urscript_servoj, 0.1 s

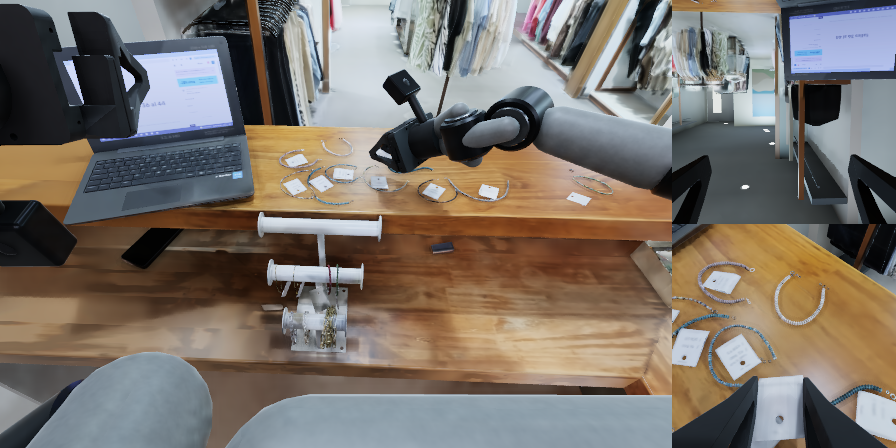R joints -51 45 -52 -109 65 32 2, 582 -18 256, 57 59 -56, 72 -70 -1, 28. L joints 37 68 128 -140 6 -67 -67, 319 257 487, 93 0 -37, -1 100 -1, 89. Torso joints 699. Base. Camera 66 61 590, 70 0 -71, 0 -100 0
servoj([-0.8895, 0.7892, -0.9071, -1.8992, 1.1358, 0.5614, 0.0383]) # right
rq_move(176) # right
servoj([0.6531, 1.1937, 2.2387, -2.4404, 0.1089, -1.1626, -1.1702]) # left
rq_move(3) # left
set_torso([0.699])
set_base([0.000, 0.000, 0.0000])

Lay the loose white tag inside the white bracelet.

servoj([-0.9217, 0.5940, -0.8692, -1.6844, 1.0676, 0.6022, -0.0218]) # right
rq_move(190) # right
set_base([0.000, 0.000, -0.0003])
